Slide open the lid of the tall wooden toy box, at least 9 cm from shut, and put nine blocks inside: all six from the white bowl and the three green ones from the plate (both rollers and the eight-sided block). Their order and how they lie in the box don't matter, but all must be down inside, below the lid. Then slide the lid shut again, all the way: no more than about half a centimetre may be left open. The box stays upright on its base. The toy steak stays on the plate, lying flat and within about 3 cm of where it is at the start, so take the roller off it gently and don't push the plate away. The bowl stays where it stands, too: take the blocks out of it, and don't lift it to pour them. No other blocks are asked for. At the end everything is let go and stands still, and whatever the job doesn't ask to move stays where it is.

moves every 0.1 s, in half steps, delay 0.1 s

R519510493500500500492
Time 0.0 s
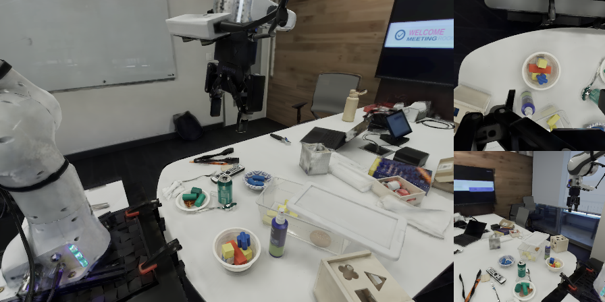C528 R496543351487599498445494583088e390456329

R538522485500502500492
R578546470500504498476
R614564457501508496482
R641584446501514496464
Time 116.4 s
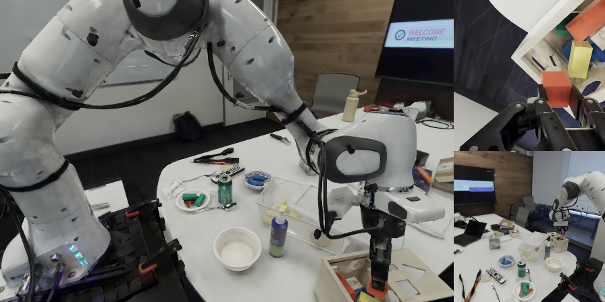C528 R576620320504595470557523579028e473498362

R493504516511506506490
R486500515512506508490
R484500513512506508490
R488500510509504506490
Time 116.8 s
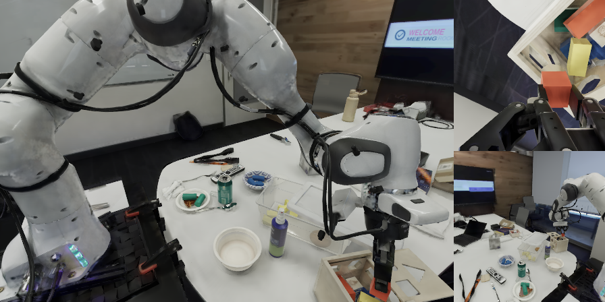C528 R577621320503595470558523578028e474500362

R491498506507500505490
R492498503
R494498501
R496496501
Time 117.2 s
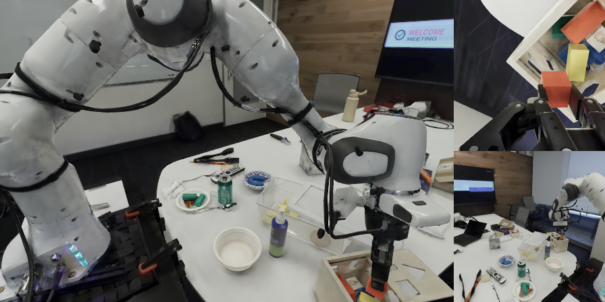C528 R576621321500596473559522578028e474500361

R496494503
R496494503
R496496503
R496498501
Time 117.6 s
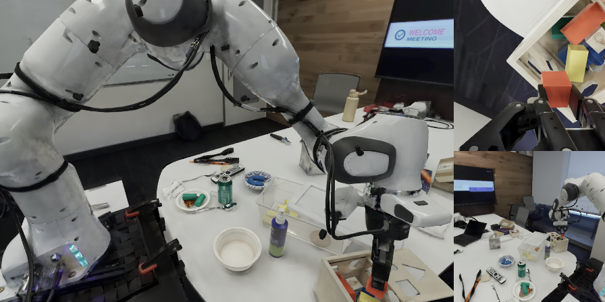C528 R576621321500596474558521578028e474499360

R496500499
R496502499
R496502499
R496502499
hold
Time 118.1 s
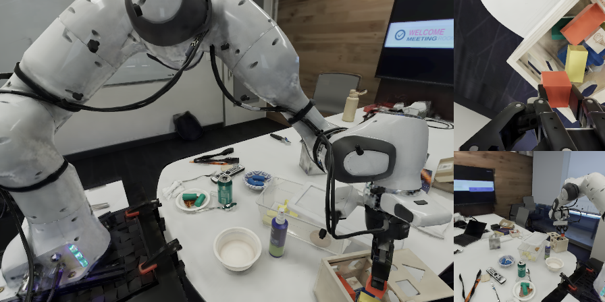C528 R575621321500597474558521578028e474499360

hold
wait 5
R503508504
R503516508
R508536509
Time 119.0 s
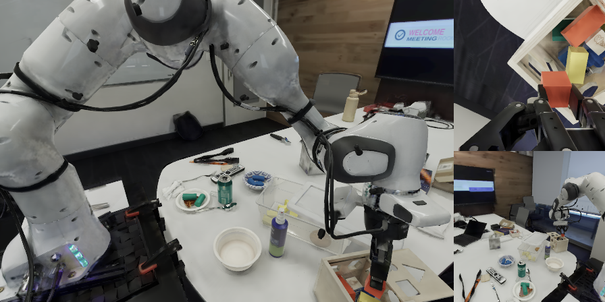C528 R575621322500597474558521578028e474499360

R513554506
R514572501
R519584495
R521586492499504494490
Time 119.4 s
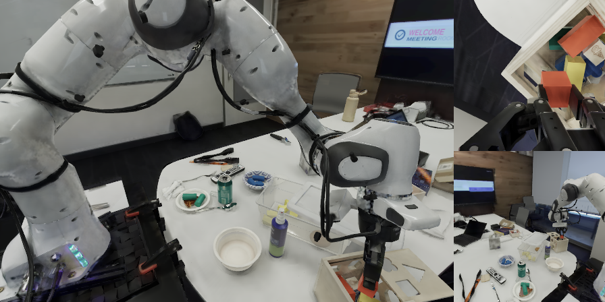C528 R573626324498597475557522579028e475501361

R525584490499504494490
R527576489499504494490
R527568491499504494490
R529562491499504494490
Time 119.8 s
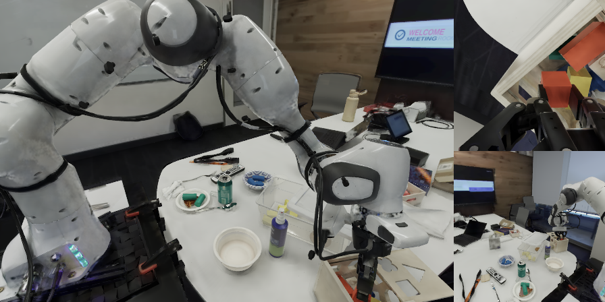C528 R573636323498597475557522579028e477507361

R528558489499504494490
R521542490497504494490
R513526492497504494490
R513516494499504494490
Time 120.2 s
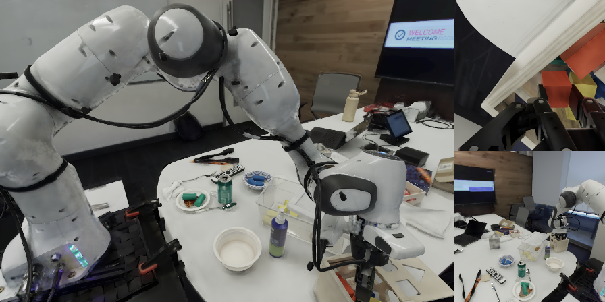C528 R573642323499597474557522579028e479511360

R513512496499504494490
R513512496499504494490
R511512494499506496490
R511512494499506496490
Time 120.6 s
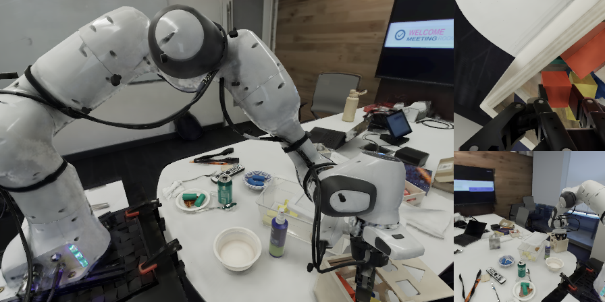C528 R573642322499597474557522580028e479511360

R511512494499506496490
R511512494499504496514
R509512496497502496507
R509510496498500498507
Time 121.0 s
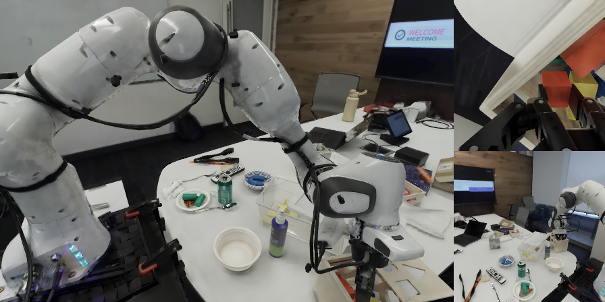C528 R573643322500597474558521578032e479511360

R508506499
R506502499
R504498497
R502496498
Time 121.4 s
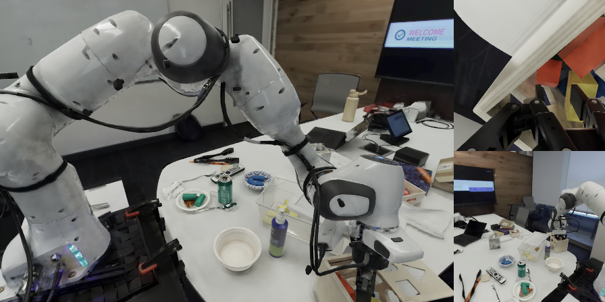C528 R574644322501597474559521578035e479513360

R500496498
R498498498
R496498499
R496500499
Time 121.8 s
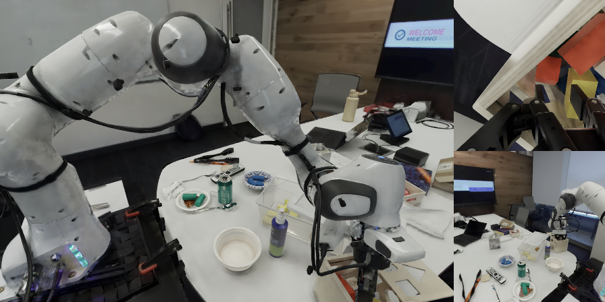C528 R575644322501596474559521578035e479513360

R496500501
R496500501
R496500501
R496498501
R496498501
R496498501
R496498501
R496498501
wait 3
R492474501
R484452503
R482418503
R479390506
R465370519
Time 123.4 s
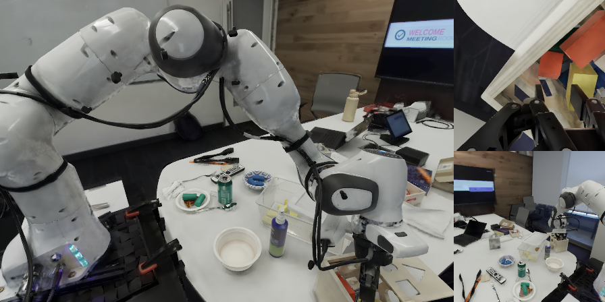C528 R575637321501596473559521578035e477508362

R451360531
R422370563
R398382589
R372406612502498502500
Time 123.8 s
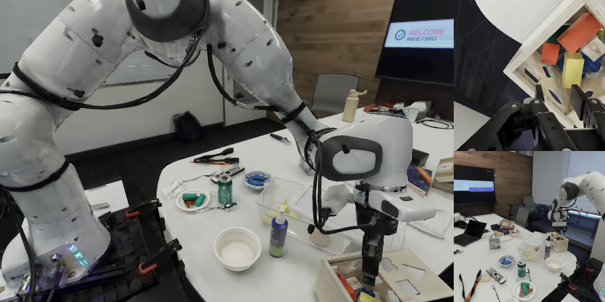C528 R572620326501596473559521578035e471496364

R358424625504498501500
R344444629506494501508
R342454628508488501508
R342464626510484498505
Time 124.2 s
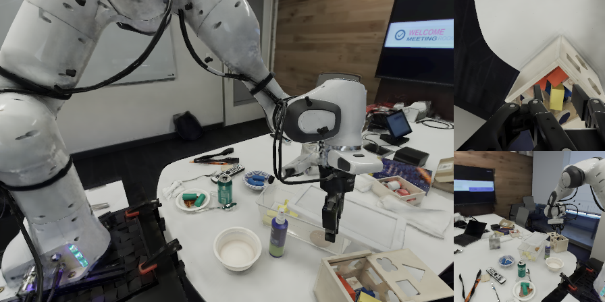C528 R552608347499596474555522580043e455479370

R346470625511480496500
R348476625513476496500
R348482627515472495500
R350488628517470495500
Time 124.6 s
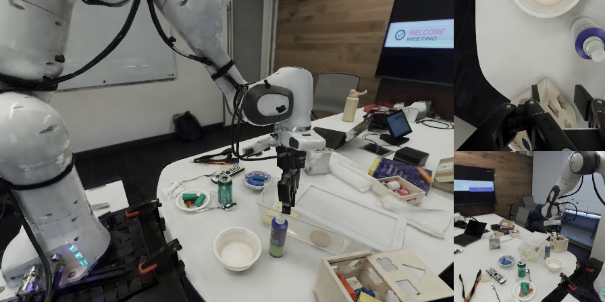C528 R534606364500597476547521586043e442469370

R353494630520468496500
R355500632520468498500
R359506633520468498500
R363512632520468498500
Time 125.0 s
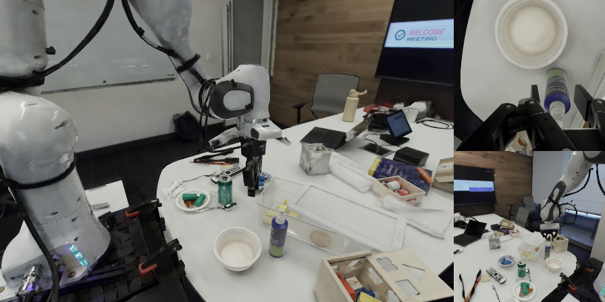C528 R513607384501599483532516593043e431462367

R365518630520468498500
R367528630518470499500
R369536629518472501500
R371548629516476501500
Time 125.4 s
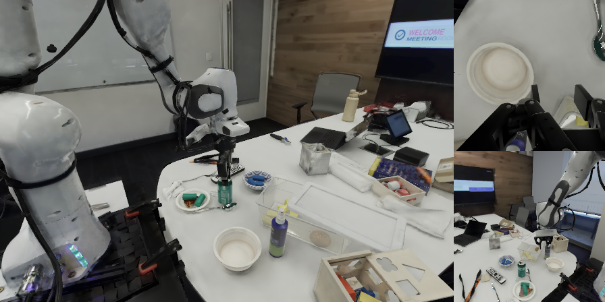C528 R492611403501599490515510598043e425461367

R376558626516476501500
R385576620514478500500
R395592614510480500500
R405614606508486499500
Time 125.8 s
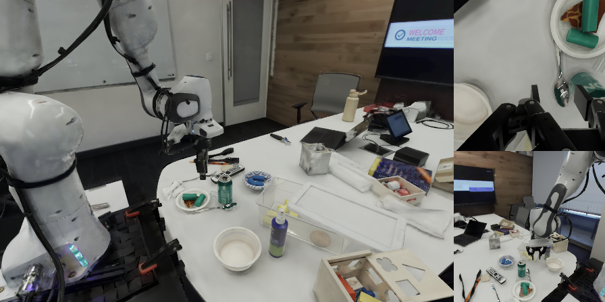C528 R472619422499600496503504600043e423463374

R415628603506490499500
R435640591506494497500
R449646580
R472630562
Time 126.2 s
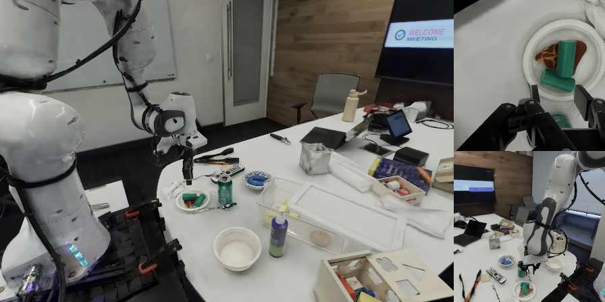C528 R456635435498600498496502600043e424472389

R486608547504504497500
R500570535506504497500
R507538527506504497500
R508514523508506497500
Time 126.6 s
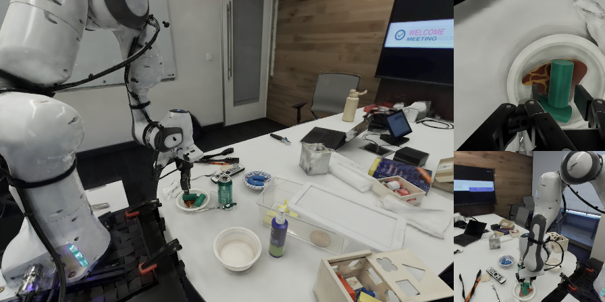C528 R453651439499600497495503600043e427484401

R506502521508506497500
R505500517508506497500
R503500516506504497500
R502502510504504499500
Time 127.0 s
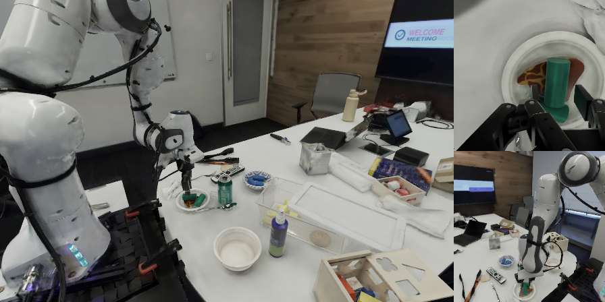C528 R453651441499600498495502600043e427485402

R501502506
R501504504
hold
hold
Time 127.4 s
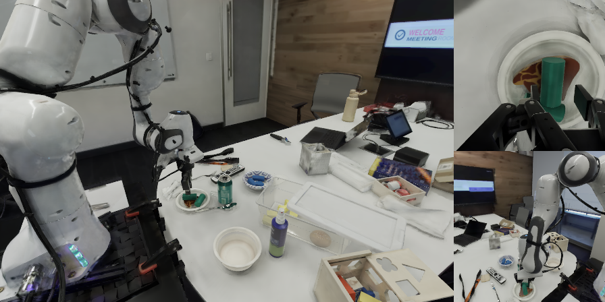C528 R453651442500600499497501600043e428486402

hold
hold
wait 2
R503512506500502500506
R506526511500504500506
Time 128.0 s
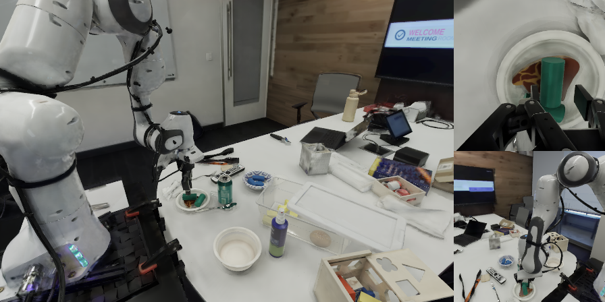C528 R453651442500600499497501600044e428486403

R506540509
R505550507
R503554504
R502552502
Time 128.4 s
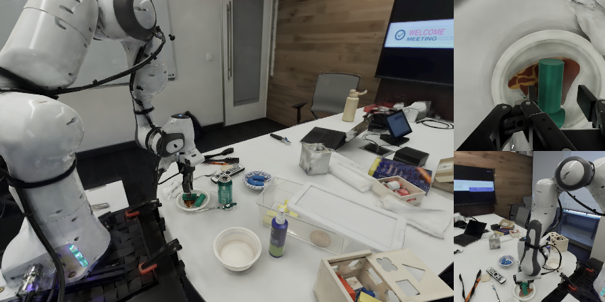C528 R454656443499600499499501600049e429490405

R500532498
R497512492
R497500494
R499494496
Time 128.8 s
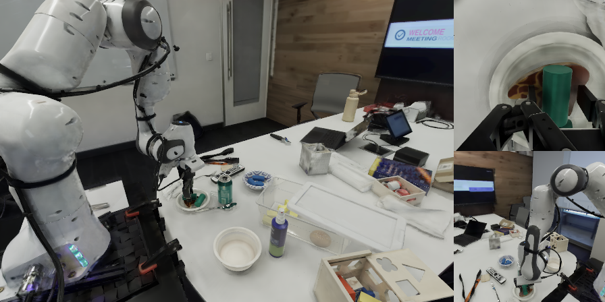C528 R454661442500600499499501600049e431495407

R499494496
R499494496
R499494496
R499494496
R499494496500500500460
R499494494500500500460
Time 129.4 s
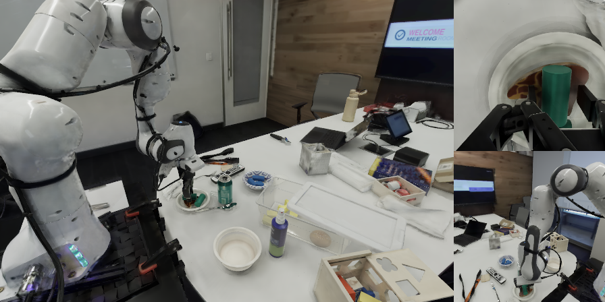C528 R454661442500600499499501600047e431495407

R499494494500500500460
R497494496500500500465
R497494496500500500473
R498494498500500500473
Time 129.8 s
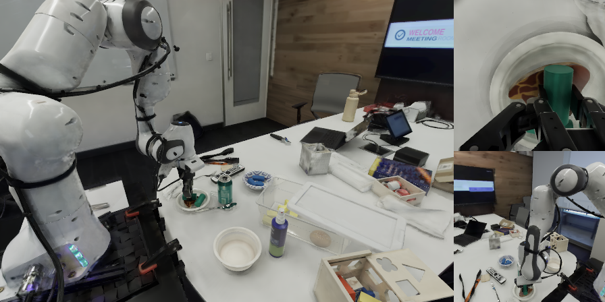C528 R454661442500600500500500600028e431494407

R500494500500500500473
R500494500
hold
hold
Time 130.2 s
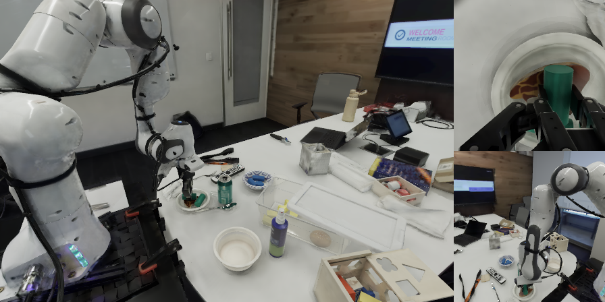C528 R453660442500600500500500600028e431494407

hold
R494480491
R491458481
R492416479
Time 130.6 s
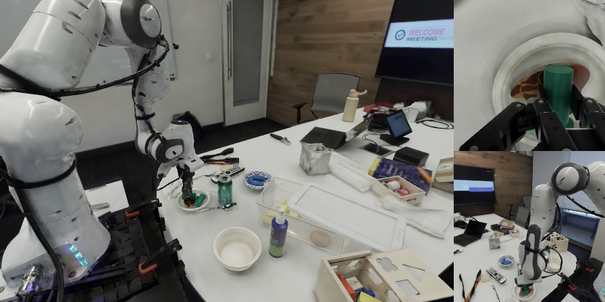C528 R453659441500600500500500600028e431492406

R494380479
R514348467
R530328454
R558332437
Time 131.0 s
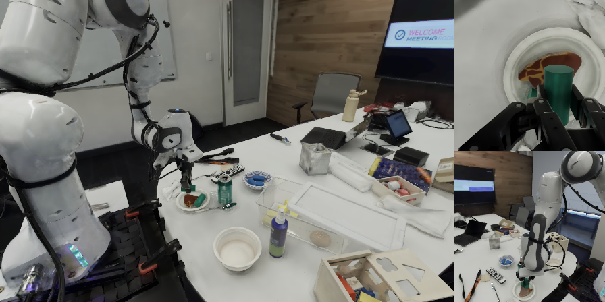C528 R455645439501600501501499600028e427481398

R578342423
R600368411
R613390405496498503490
R624414397496500503490
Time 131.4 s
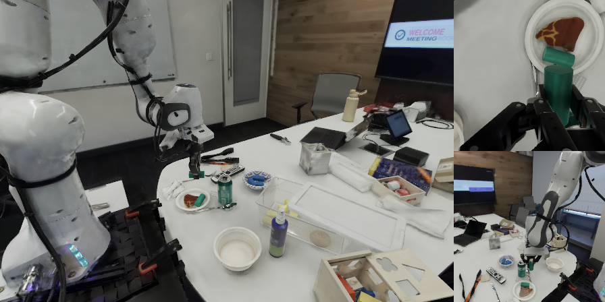C528 R468623430501600501502499600028e423466380

R631430393496502501490
R634446389496502501490
R636456386496504501490
R638466388494504501490
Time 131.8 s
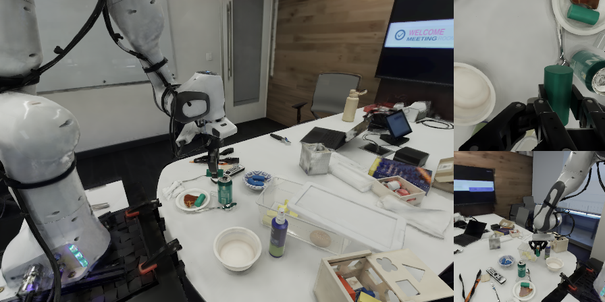C528 R487613414501600502506498600028e425461368

R645472389494504501490
R649480388494504501490
R653488387494504503490
R655500387494506503490
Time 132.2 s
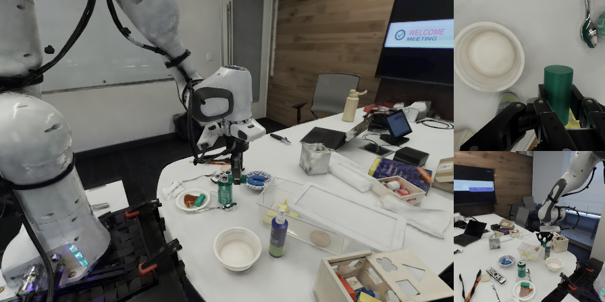C528 R507608396501600502511497599028e430461363

R657512389494508503490
R659522390492508503490
R661528392492506503490
R663534391493504505490
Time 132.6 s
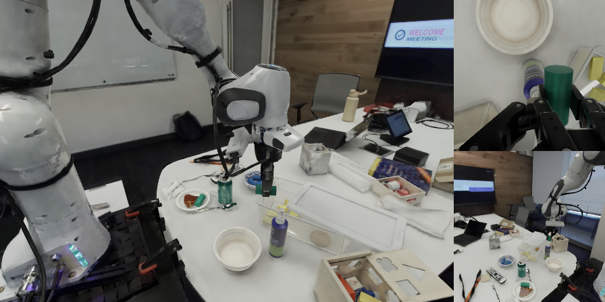C528 R527606378502600502516497599028e439465361

R665538391495504505490
R665544391495504505490
R666548393497502505490
R664554395
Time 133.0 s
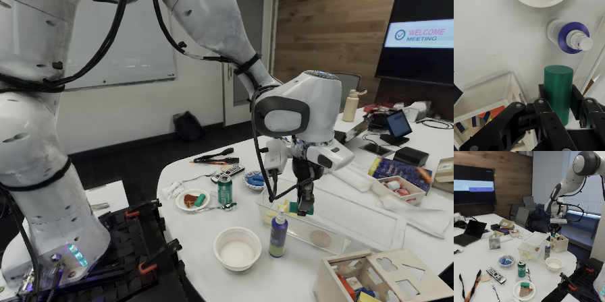C528 R548609361502600501521498598028e452473361

R664558397
R656562405
R647564413497498505490
R622558433497496505490
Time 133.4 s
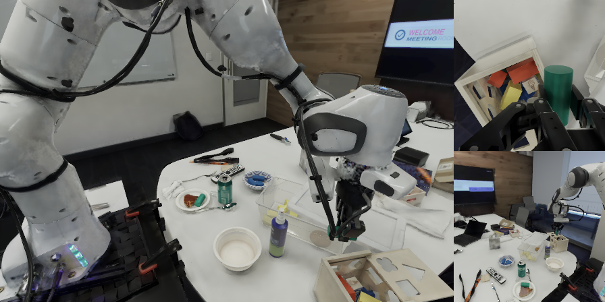C528 R568613344501600501522499597028e466486357

R599552452496496503490
R569540477498494502490
R544528494498494502490
R527520503499496504490
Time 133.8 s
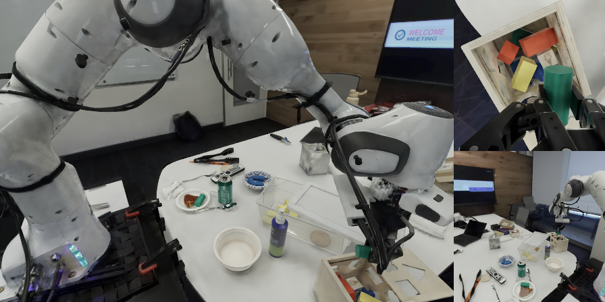C528 R580618335502600500523499597028e474497353

R519514505499496504490
R515512503
R513514502
R512512500
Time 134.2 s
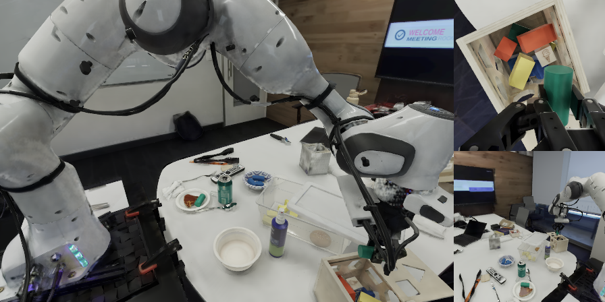C528 R581619336501600501522499598028e476500353

R510510498
R506504497
R504500497
R500496498
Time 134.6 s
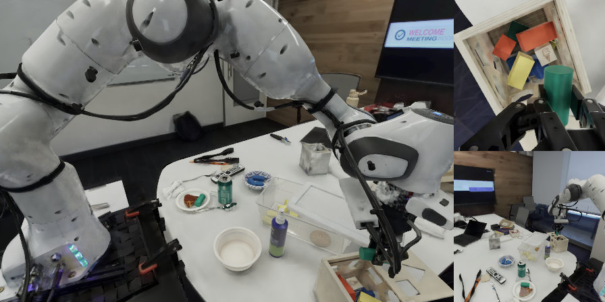C528 R583621336500600500521500598028e477502353

R498494498
R496496499
R496496499
R495496497
R496496499
R496498499
R496498501
R496498501
R496498501
R496498501
R496498501
R496498501
R496498501
R496498501
R483498485
R470500471
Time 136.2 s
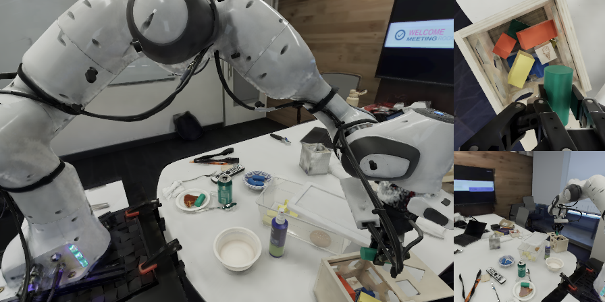C528 R583621336500600500521500598028e477502353

R450506448
R439510434
R450518438
R465524451
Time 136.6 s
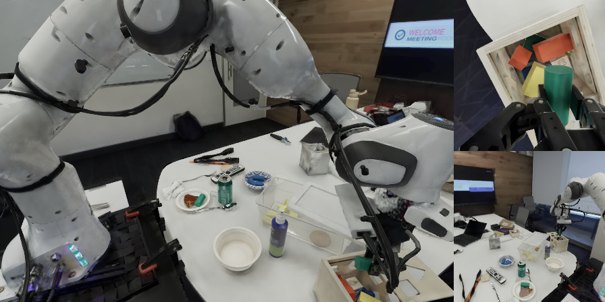C528 R576622329497600499521501598028e476499352

R491536473501500494490
R513546492501500494490
R523560502503500491490
R529576505503500491490
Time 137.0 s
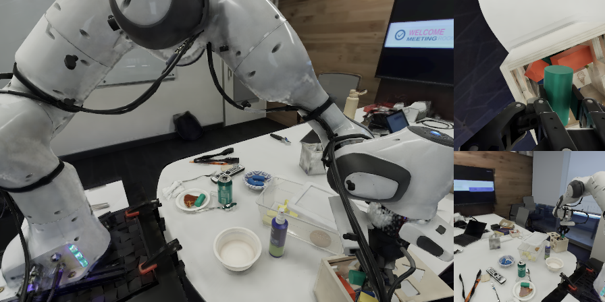C528 R571626324496600499521502598028e475498350

R527582501503500491490
R526582497503502491490
R526572495503502491490
R526564495503502491490
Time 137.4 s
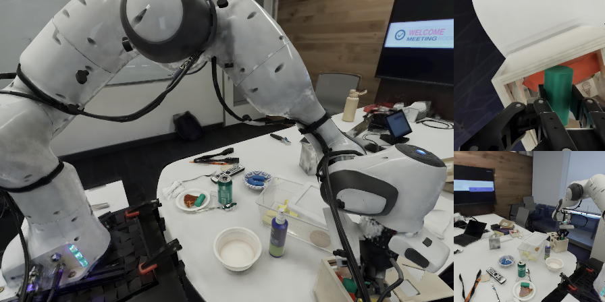C528 R570635325496600498520502598028e477502350

R519542495503502491490
R513526496504502491490
R515516495505502493490
R514514498505502493490
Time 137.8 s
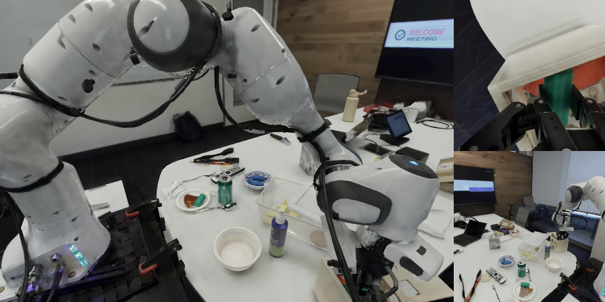C528 R570639324497600498520503598028e478505350

R514514498505502493490
R514514500505502493490
R514514500505502493490
R514514500505502493490
R514512498503502493514
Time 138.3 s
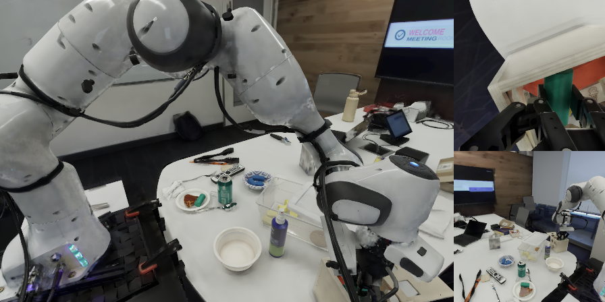C528 R570639324498600499520501598028e478505350

R512512498501502496507
R508508501501500496507
R507504503
R505502503
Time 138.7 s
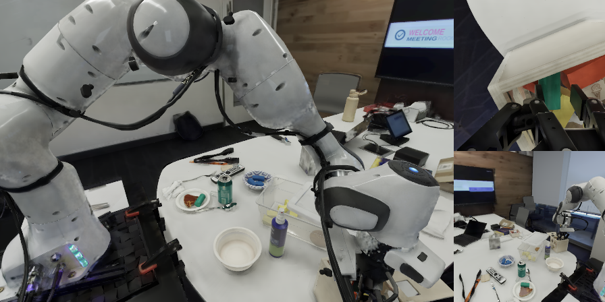C528 R571640324500600500521500598035e479506349

hold
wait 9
R494476499
R488454500
R482420503
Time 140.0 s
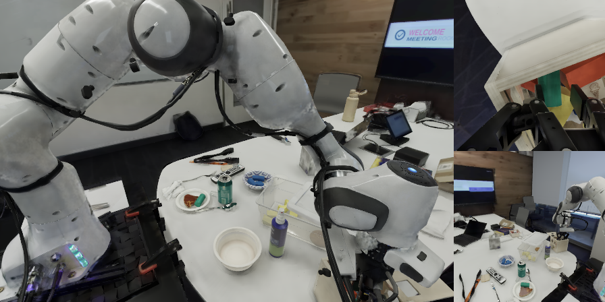C528 R572640324501600500521500598035e478505349

R475392507
R447380534
R420378561499500508500
R387394595498500511500
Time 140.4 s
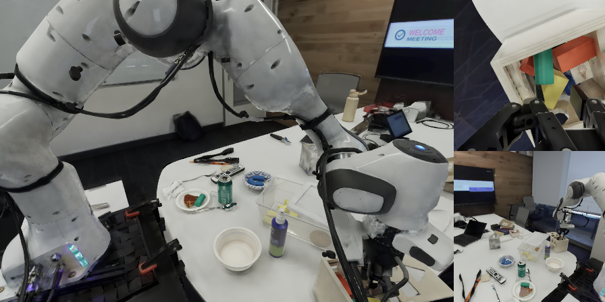C528 R574628326504600501521498598035e475498350

R364410616498502511500
R344430626498504511507
R335444625495504507507
R333458621495506505511
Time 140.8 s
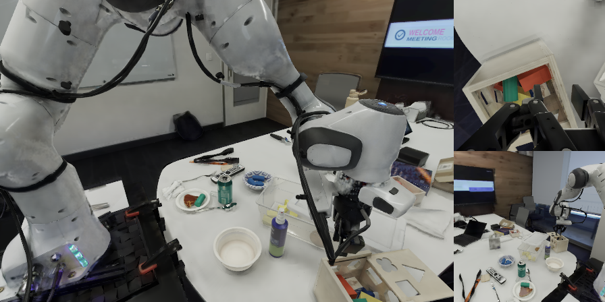C528 R561617343502600502520498598040e464484357

R330466620494506503506
R332474619496506503511
R334478617496506503506
R338484616496508501510
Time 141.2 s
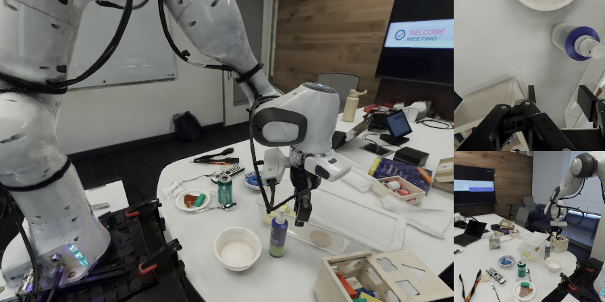C528 R539614367500600501521499598055e450472363

R342488614496508501506
R344496613498508500516
R347502613498508500511
R351510612498508500508
